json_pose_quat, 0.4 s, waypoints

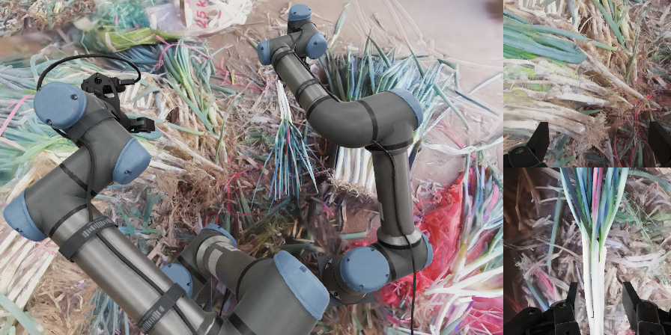R 777 -188 324, -6 0 -100, 6 100 0, 41. L 377 334 608, 47 1 -88, 1 -100 -1, 87. Camera -100 44 1232, 47 -3 -88, -9 -100 -1
{"right": {"position": [0.777, -0.188, 0.324], "rotation": [0.032, -0.031, -0.999, 0.001], "gripper": 0.041}, "left": {"position": [0.377, 0.334, 0.608], "rotation": [0.004, -0.970, -0.005, -0.243], "gripper": 0.087}}

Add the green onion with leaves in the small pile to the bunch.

{"right": {"position": [0.789, -0.187, 0.407], "rotation": [0.003, -0.030, -1.000, 0.002], "gripper": 0.050}}
